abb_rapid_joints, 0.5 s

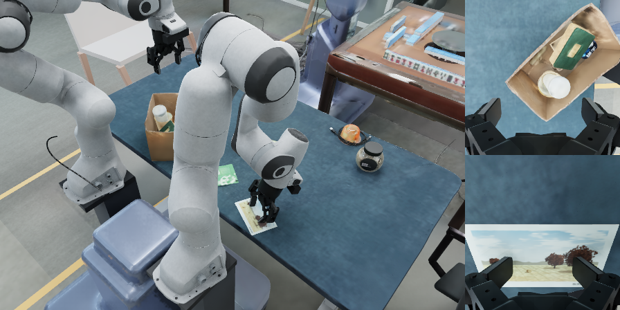R joints -47 9 37 -167 1 155 -30, 239 -261 10, -32 15 -94, -43 -90 0, 68. L joints 1 -40 -1 -153 -1 113 45, 333 248 315, 0 0 -100, -100 0 0, 85. Camera -364 -707 998, 53 49 -69, 68 -73 0
T_ROB_R: MoveAbsJ [-47.1,9.0,37.0,-167.4,0.6,154.6,-29.6], vmax, fine, tool0;
T_ROB_R: g_MoveTo 67.8;
T_ROB_L: MoveAbsJ [0.6,-40.4,-0.8,-153.2,-0.6,113.1,45.2], vmax, fine, tool0;
T_ROB_L: g_MoveTo 85.0;

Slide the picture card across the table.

T_ROB_R: MoveAbsJ [-46.1,8.7,33.2,-168.0,-13.2,147.0,-37.2], vmax, fine, tool0;
